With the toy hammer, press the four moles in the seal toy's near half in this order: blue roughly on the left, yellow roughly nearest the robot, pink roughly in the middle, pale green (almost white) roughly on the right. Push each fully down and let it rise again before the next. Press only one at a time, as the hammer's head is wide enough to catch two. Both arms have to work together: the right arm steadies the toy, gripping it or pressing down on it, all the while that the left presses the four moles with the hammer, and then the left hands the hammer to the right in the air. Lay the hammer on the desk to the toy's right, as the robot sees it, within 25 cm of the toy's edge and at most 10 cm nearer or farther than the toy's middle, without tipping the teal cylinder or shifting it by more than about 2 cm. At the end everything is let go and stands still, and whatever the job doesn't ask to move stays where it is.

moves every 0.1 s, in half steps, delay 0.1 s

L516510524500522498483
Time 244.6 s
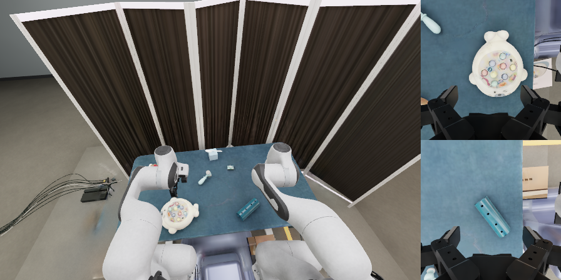C546 R569716365502600500503500400085e570631246 L444716363500600500504500400085e445631245

L529520545500542496483
L545534569498556496486
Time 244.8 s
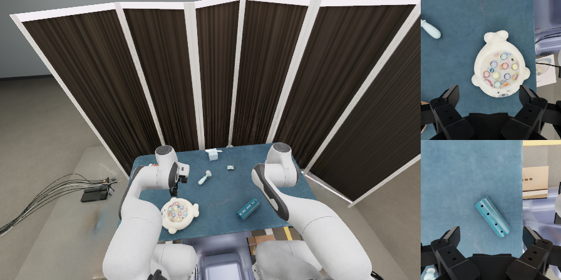C546 R569716365502600500503500400085e570631246 L444716364500600501497501400082e445630246

L546536575496564496500
L548532578496564496500
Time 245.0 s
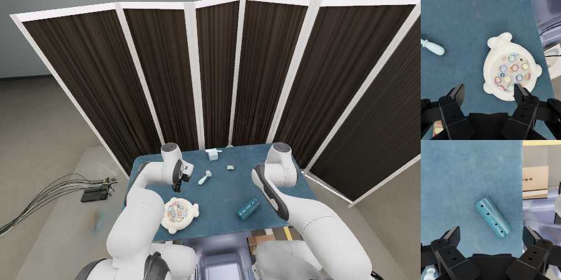C546 R569716365502600500503500400085e570631246 L449720371502600500476500403068e443627255

L546530575497564494500
L548530576497564494500
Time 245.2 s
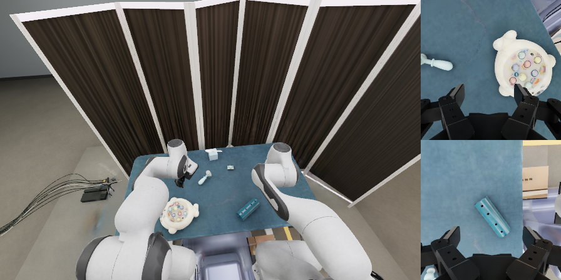C546 R569716365502600500503500400085e570631246 L454724379503600498452499412068e442624267

L548532576496564496500
L548532576494566497500
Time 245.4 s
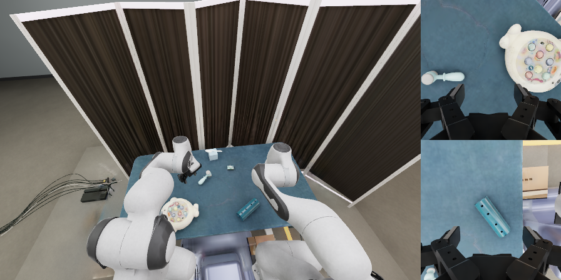C546 R569716365502600500503500400085e570631246 L459727387504600496432500427068e443623277

L548532576494566497500
L546530575494564497500
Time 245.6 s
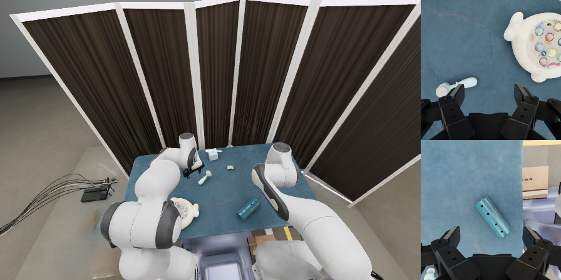C546 R569716365502600500503500400085e570631246 L464731394503600494416499447068e445624289

L546530575494564497500
L549532574492564497500
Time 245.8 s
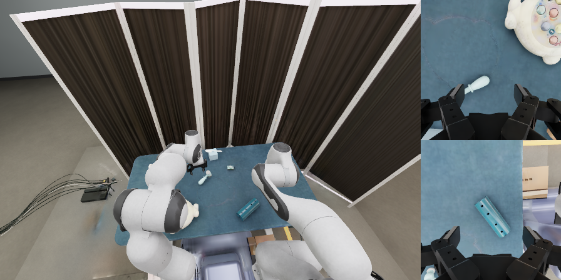C546 R569716365502600500503500400085e570631246 L470736404502600491403499475068e449626301

L548534576494564499500
L547538573494566501500
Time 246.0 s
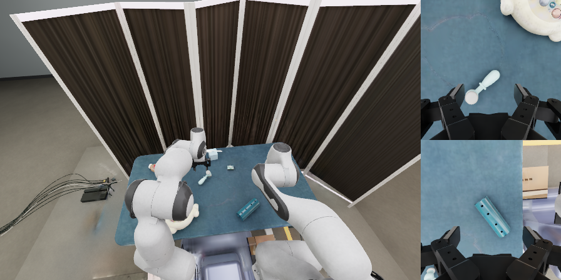C546 R569716365502600500503500400085e570631246 L476739412500599488400500500068e453630311

L545542571494566501500
L541552567494556501500
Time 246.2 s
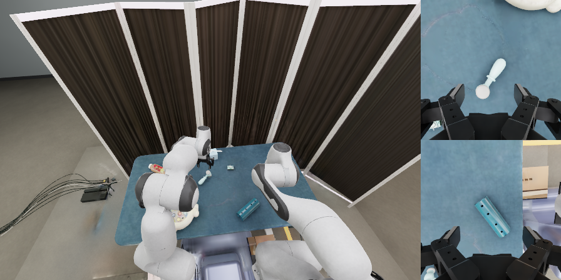C546 R569716365502600500503500400085e570631246 L481744419496599487403499526068e456635320

L537562564496546502500
L525568545498524502500
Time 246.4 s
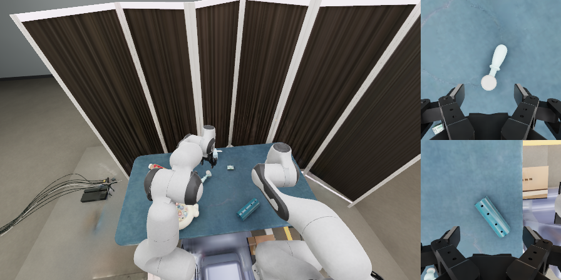C546 R569716365502600500503500400085e570631246 L485750426493599486410500544068e459641328

L519568530
L505550513
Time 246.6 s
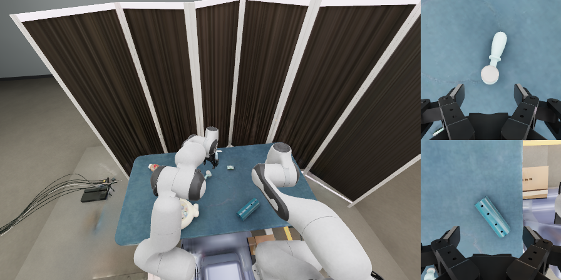C546 R569716365502600500503500400085e570631246 L488758430491599486413500550068e461646334

L502534504
L500512500
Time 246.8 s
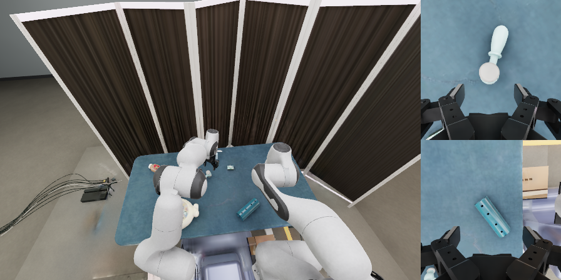C546 R569716365502600500503500400085e570631246 L488763431491599486413500550068e462649336

hold
hold
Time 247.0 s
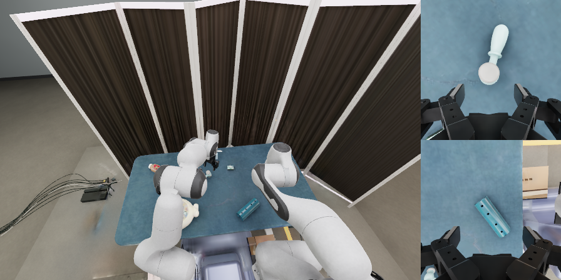C546 R569716365502600500503500400085e570631246 L488764431491599486413500550068e462649337

hold
L498516496
L497532492
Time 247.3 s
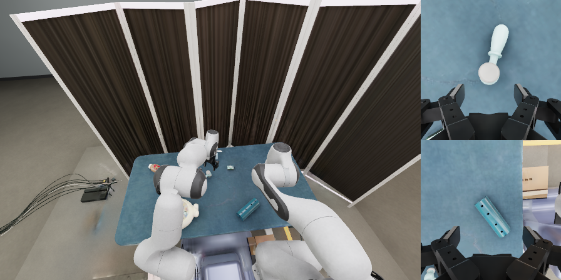C546 R569716365502600500503500400085e570631246 L488764431491599486413500550068e462649337

L495552487
L497558490500502500500
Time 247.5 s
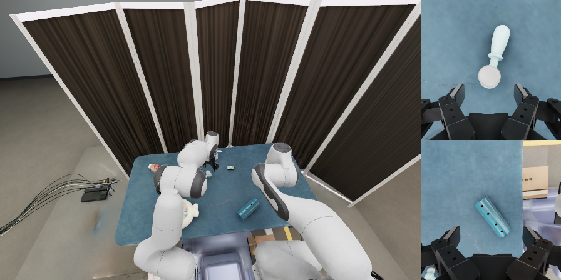C546 R569716365502600500503500400085e570631246 L487768430491599486413500550068e462650337

L497550490
L497542492
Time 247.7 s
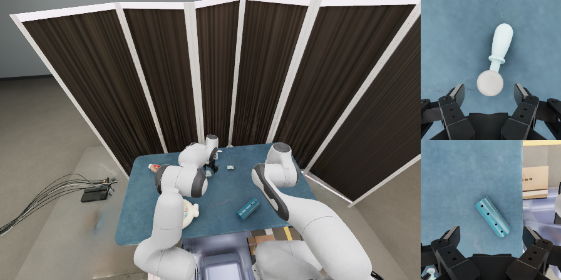C546 R569716365502600500503500400085e570631246 L487774429491599486414500550068e462651339

L497528494500500500494
L498522496500500500494
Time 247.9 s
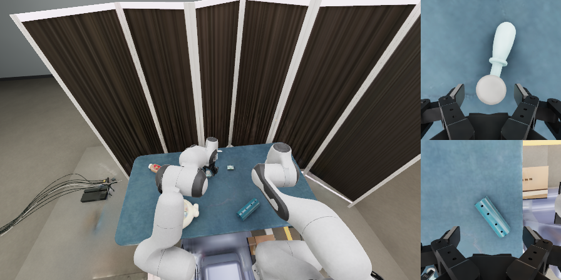C546 R569716365502600500503500400085e570631246 L487777428491599486414500551068e462652339

L500512498500500500460
L500504500500500500460e487502505
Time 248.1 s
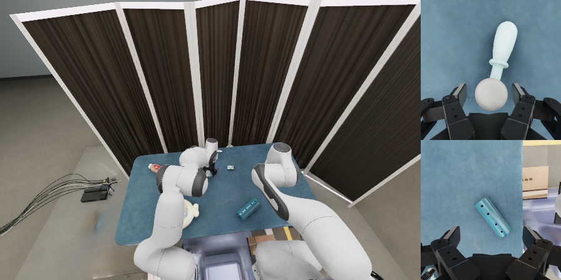C546 R569716365502600500503500400085e570631246 L486780427491599486414500551060e462653340

L498500500500500500460e487502505
L498500500500500500467
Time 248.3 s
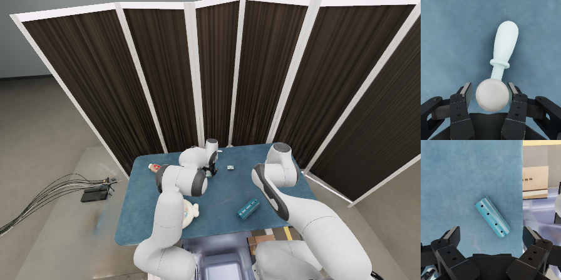C546 R569716365502600500503500400085e570631246 L487780427491599486414500551048e462653340

L500502500500500500477
L502502498500500500480
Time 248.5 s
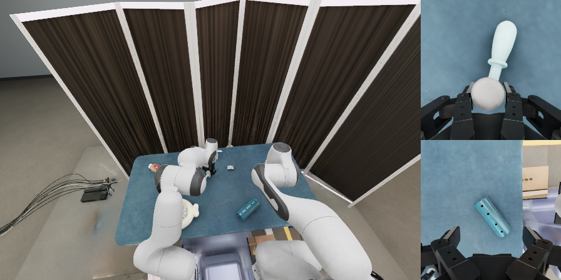C546 R569716365502600500503500400085e570631246 L486780427491599486414500551035e461653341

L500502500500500500480
L500502500500500500480
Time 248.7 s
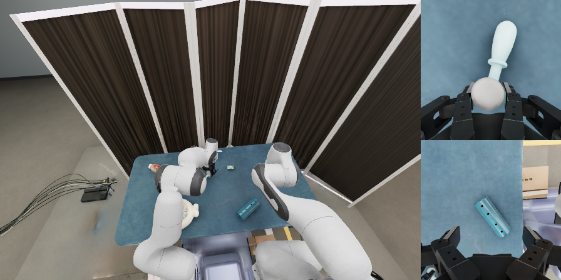C546 R569716365502600500503500400085e570631246 L486780427491599486414500551035e461653341

R472508503499496506460 L500472500498498500490
R441516504499492512460 L500442500498494500490
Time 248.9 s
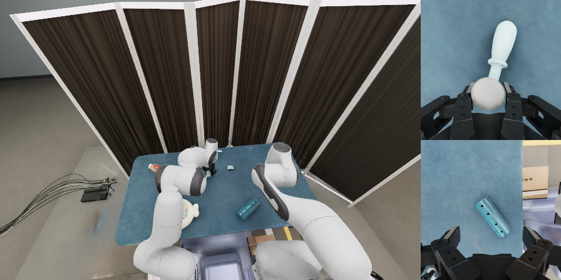C546 R569716364501600500504499400083e570631247 L486780427491599486414500550035e461653340

R405528508498490518460 L493402489494470501490
R392534511500488520460 L486388478492450503490
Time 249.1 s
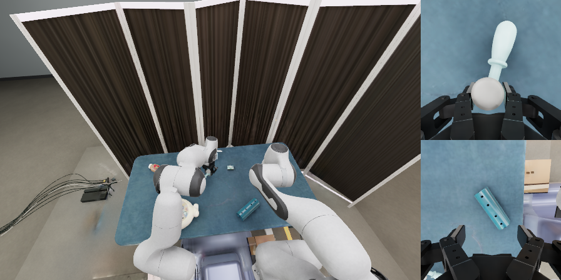C546 R561718365496600499507499400067e572631248 L486772427492598484411500545035e460650338

R378536511497486524460 L460418441490440501490
R372538511497486526460 L439452411490436499490
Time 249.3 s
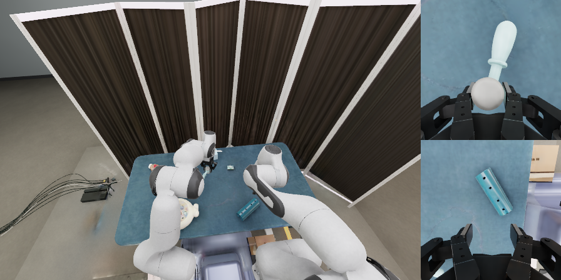C546 R552721365490599498511499401052e573630251 L485763425494598481405500531035e459646335

R370538514495486528460 L422490385488436497490
R370536514495484528467 L423498389490436497490
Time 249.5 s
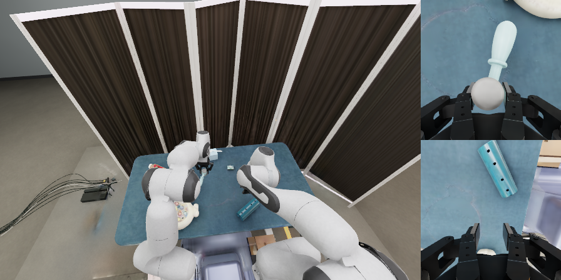C546 R539725366481598496516499401033e575628256 L479757416499597476400500507035e456640328

R370536514493484525476 L429500392492436495490
R370536514495486526486 L429500392492436495490
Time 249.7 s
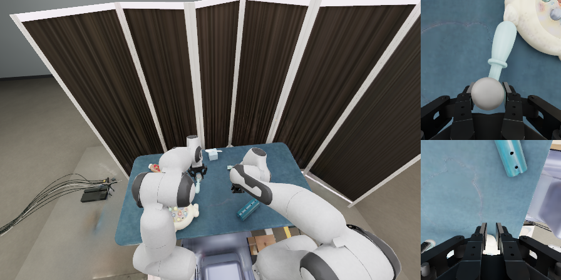C546 R521730367469595492524499403009e574625267 L468757402508596472403501475035e451633318

R370536514493486525500 L425500389493434493490
R370536514493484525500 L427500394493436491490
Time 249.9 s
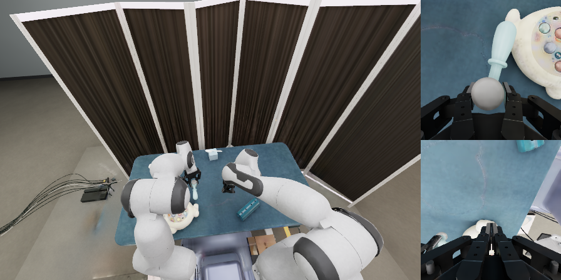C546 R507734368461591488529500404001e571623277 L460757390517594472412501452035e447629310

R370536514491484525500 L429500394495436489490
R368538514489486525500 L427498392497436492490
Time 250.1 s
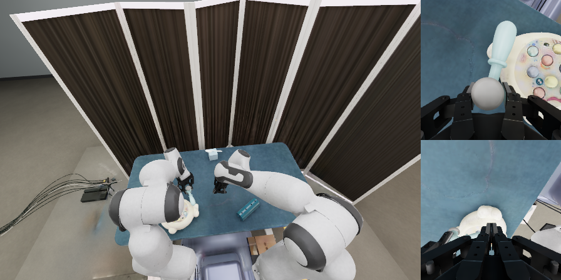C546 R494737369454587482535500406001e566624287 L452758379527593475427502431035e444626300

R372544513489486525499 L430504398499438492490
R372546513489484525499 L436510403499440492490
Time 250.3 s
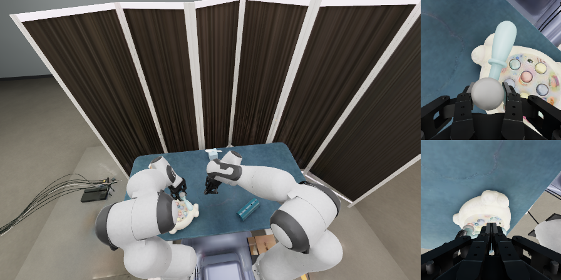C546 R480742370448582476541499409001e560625297 L444758368535592481446503416035e441624290

R383554506490486523499 L448518422499456492490
R391558505490488521499 L456520437501472494490
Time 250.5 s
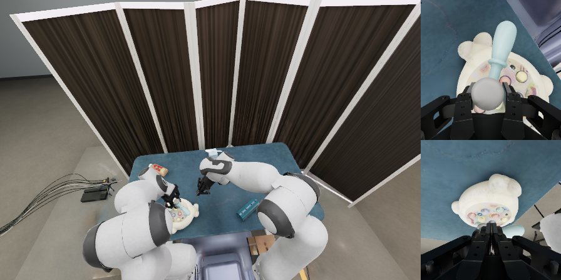C546 R470746370443577471545500411001e554628305 L439759360540591487462504408035e440623282

R420558500495494512499 L474514463500486498490
R440556500 L480510476
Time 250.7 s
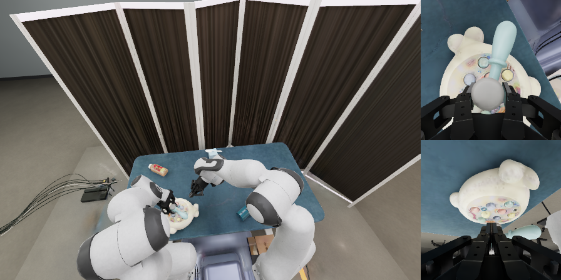C546 R457754370439571465549500413001e546634315 L433761352544589492474504404035e439623277

R466540496 L493502491
R478530496 L496500498
